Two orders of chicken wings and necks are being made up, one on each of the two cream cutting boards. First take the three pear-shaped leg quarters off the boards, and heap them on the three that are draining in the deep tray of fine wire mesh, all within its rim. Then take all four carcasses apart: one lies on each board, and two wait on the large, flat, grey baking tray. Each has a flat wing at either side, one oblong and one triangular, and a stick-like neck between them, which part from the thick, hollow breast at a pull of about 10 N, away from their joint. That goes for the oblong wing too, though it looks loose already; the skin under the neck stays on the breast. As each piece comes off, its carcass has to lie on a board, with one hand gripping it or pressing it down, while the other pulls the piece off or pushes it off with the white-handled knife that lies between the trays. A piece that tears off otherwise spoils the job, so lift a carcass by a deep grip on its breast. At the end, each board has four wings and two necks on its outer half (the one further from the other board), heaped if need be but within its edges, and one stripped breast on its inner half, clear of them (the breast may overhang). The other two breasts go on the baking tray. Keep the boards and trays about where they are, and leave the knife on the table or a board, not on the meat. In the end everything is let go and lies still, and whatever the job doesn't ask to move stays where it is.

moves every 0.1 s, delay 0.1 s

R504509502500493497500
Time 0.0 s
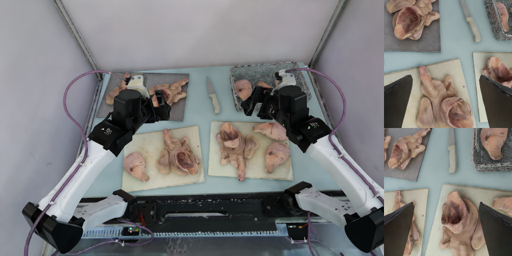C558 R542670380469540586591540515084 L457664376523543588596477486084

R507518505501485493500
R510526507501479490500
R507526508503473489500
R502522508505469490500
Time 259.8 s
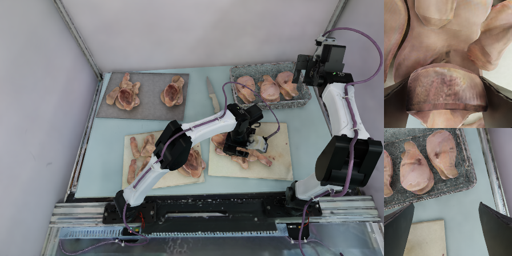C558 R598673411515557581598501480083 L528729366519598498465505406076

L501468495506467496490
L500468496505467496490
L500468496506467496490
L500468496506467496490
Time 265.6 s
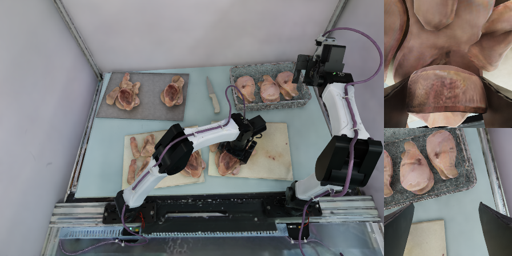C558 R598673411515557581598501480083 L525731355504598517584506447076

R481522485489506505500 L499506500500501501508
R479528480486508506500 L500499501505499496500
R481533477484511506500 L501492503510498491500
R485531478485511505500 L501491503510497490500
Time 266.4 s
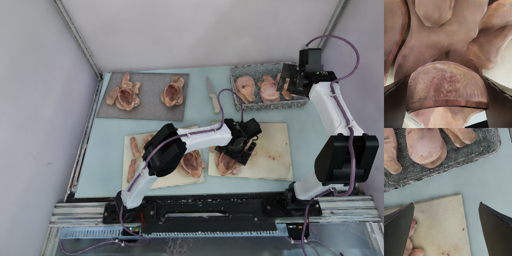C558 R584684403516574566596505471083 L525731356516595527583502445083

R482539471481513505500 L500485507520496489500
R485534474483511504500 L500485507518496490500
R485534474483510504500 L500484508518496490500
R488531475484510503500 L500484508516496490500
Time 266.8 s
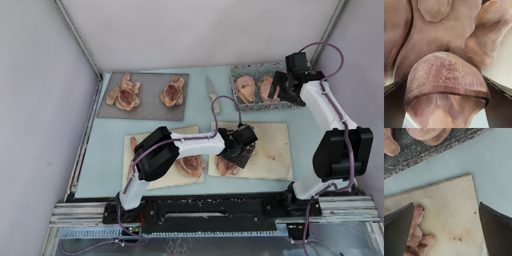C558 R577693397516583554593505464083 L525731356524588540583503445083

R489528475485510502500 L501484507516497490500
R489526477486509501500 L501484507514496491500
R494521480489507500500 L501485507511496493500
R500515484492506499500 L501484507515497490500
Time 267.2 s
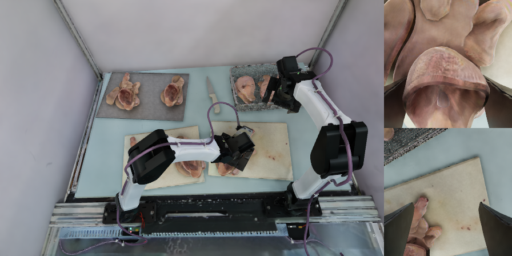C558 R572698393516588545591505458083 L526730356529582549583504445083

R504511487494505498500 L501484507519497487500
R505509489495504498500 L499487507520497487500
R505508489495503498500 L498491507518497490500
R504508489495502498500 L497494506514498492500
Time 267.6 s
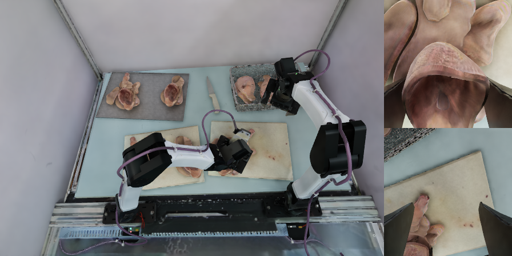C558 R572700392516589542589505455083 L526730356536572559583504445083

R504507491495502498500 L496497505512498494500
R503504494497501498500 L495499504511498495500
R502503497 L493502503510498496500
R501502499 L492504502508498497500
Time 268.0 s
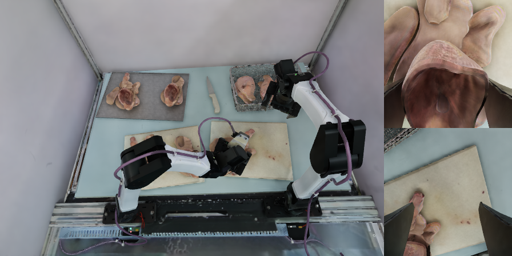C558 R573701390519590539589502454083 L526729356540563566583505445083

L492504502505498499500
L492504502503498501500
L491504501
L491505501501498502500
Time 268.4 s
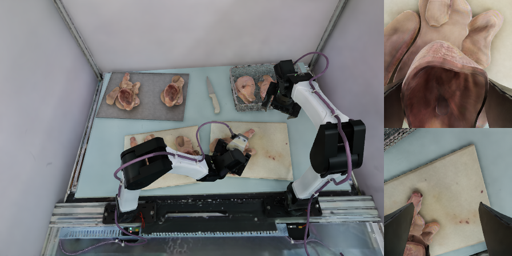C558 R573702389519590538589501454083 L526729356542558570583505445083

L491505501501498502500
L491505501501498502500
L491505501501498502500
L491505501501498503500
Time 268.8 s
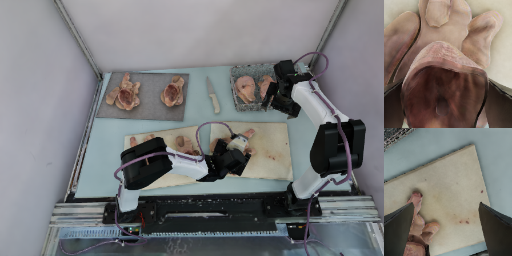C558 R573702389519590538589501454083 L526729356543558570583505445083

R487507497500504501500 L488509498499499505471
R475516494500509501500 L486513496498499507471
R466522492500513501500 L484517493497500509475
R464525492501516501479 L481521492496501511477
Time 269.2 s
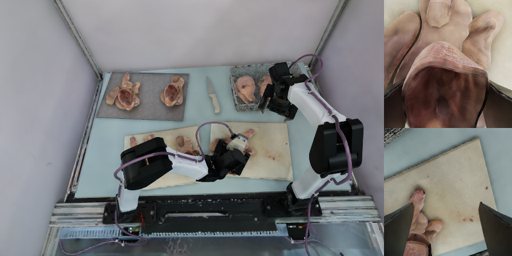C558 R568704387520591536588500452083 L526729357542557570584505445077

R467523495503519501479 L479525490495501513479
R469522496504520500485 L477529487494502514479
R469523497504521500500 L477528488494502514479
R469524498504521500500 L477528488494502514490
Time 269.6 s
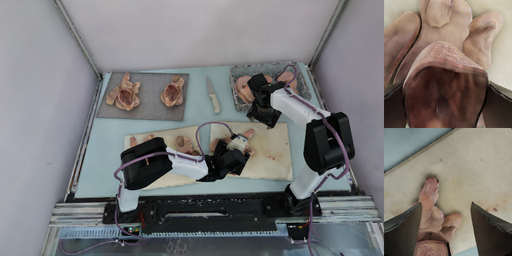C558 R555714383525592531580498441062 L526729357542557570584505445076

R472524497504520501500 L477528488494502514490
R482517499504517501500 L477528488494502514490
R491516501504513500500 L477528488494501514490
R497515504504509500500 L477528488494501514490
